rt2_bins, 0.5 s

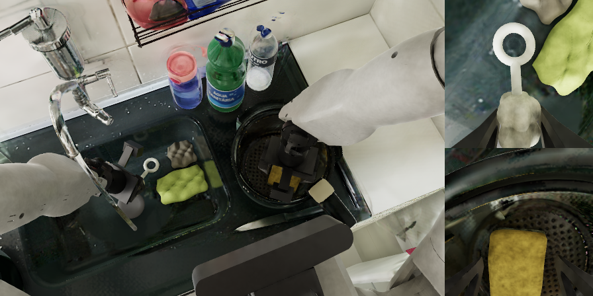R 326 -163 181, -17 9 -98, 62 78 -3, 75. L 463 175 46, 1 -35 -94, -77 -60 21, 39. Camera 135 63 1125, 30 -12 -95, -36 -93 0

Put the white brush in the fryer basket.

0 135 127 173 132 106 135 43 126 157 175 136 119 114 166
